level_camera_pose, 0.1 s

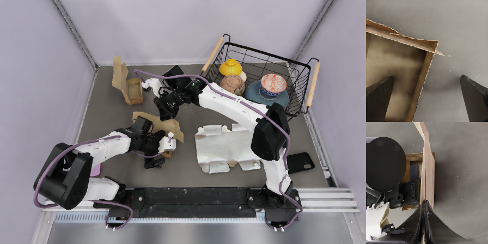R -110 668 392, -73 69 1, 27 27 92, 2. L -130 828 290, 61 80 -1, 4 -4 -100, 91. Camera 850, -3 87 48, 100 4 0
R472667348427569501527527592002 L468707322561580499504496400091

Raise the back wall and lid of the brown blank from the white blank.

R472666348426568502526527593000 L466708321558581497505493400092
